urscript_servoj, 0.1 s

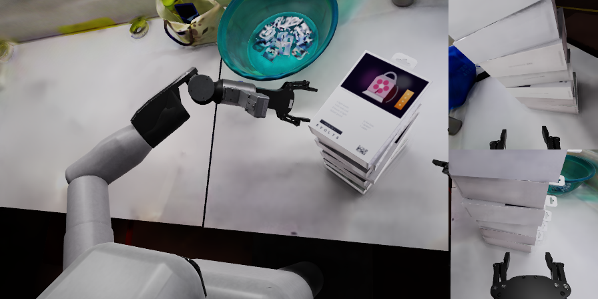R joints 10 99 -47 -87 70 -25 60, 350 -361 149, 34 78 -53, 91 -41 0, 65. L joints -68 32 85 -79 -29 -7 -45, 460 -81 142, 2 -84 -55, -86 27 -43, 66. Camera 152 -202 896, 23 39 -89, 10 -92 -38
servoj([0.1658, 1.7343, -0.8173, -1.5215, 1.2185, -0.4330, 1.0439]) # right
rq_move(21) # right
servoj([-1.1951, 0.5525, 1.4845, -1.3776, -0.5040, -0.1236, -0.7847]) # left
rq_move(15) # left

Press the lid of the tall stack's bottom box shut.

halt
